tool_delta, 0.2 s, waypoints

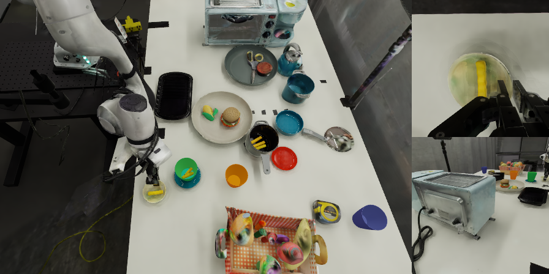R -172 812 235, 2 95 -32, -6 32 94, 14. Camera 844, 1 89 45, 100 -1 0

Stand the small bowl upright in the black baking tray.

R502497491500500499486
